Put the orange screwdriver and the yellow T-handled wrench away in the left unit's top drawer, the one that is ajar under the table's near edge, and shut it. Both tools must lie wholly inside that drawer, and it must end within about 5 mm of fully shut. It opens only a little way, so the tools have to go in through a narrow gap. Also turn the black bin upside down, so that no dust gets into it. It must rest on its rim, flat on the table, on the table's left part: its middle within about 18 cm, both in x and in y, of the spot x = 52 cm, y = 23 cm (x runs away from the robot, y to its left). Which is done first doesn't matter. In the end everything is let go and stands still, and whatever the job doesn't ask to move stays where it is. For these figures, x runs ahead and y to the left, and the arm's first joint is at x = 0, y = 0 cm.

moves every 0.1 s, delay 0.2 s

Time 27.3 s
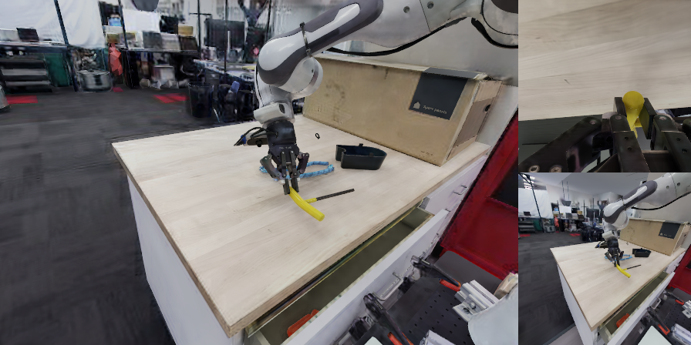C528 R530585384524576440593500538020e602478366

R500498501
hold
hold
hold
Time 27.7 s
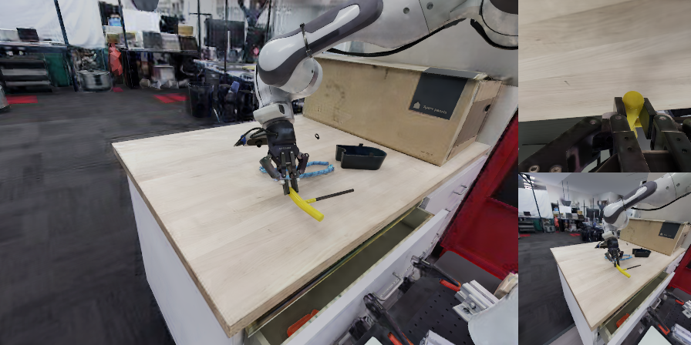C528 R530585384524577440593500538020e602478366

hold
hold
hold
hold
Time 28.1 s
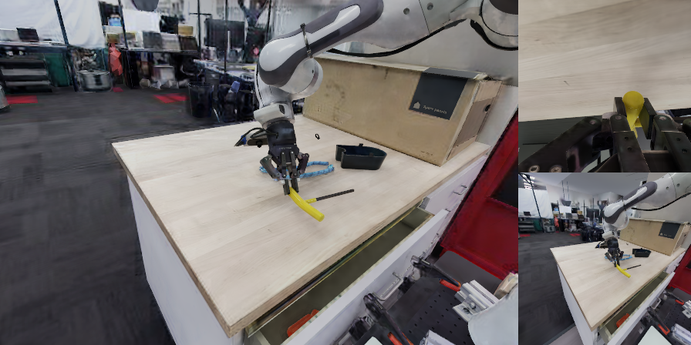C528 R530585384524576440592500538020e603477366

R511498502502506496490
R522496503505513492490
R528494503506515491490
R526495501506515491490
R523497501505515491490
R524498503505515492490
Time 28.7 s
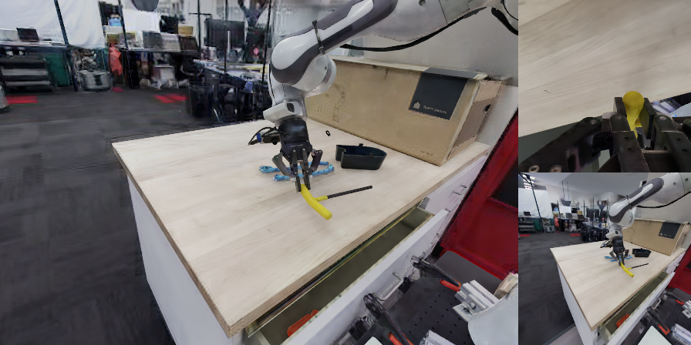C528 R539583386523578442597486521020e606473363

R525496503506515492490
R525495502506515491490
R524495501506515491490
R525496503506515491490
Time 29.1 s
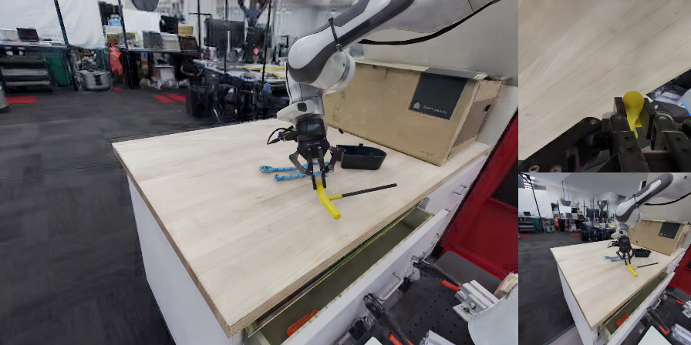C528 R549581388521580443596472497020e611467357

R525497503506515491490
R524496502506515491490
R524496502506515491490
R526496503506515492490
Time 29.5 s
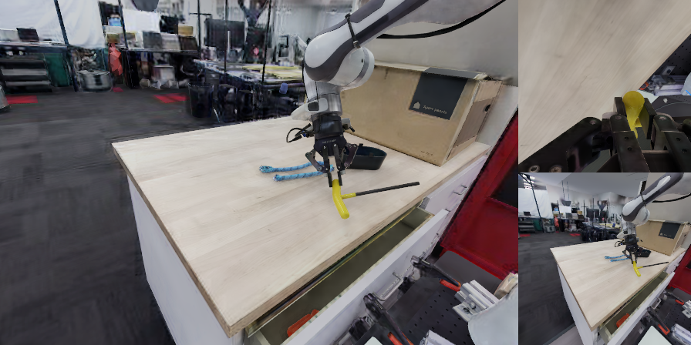C528 R559580390521581446587460473020e615462351

R526497503506515491490
R526497503506515491490
R525496503506514491490
R525496504506514491490
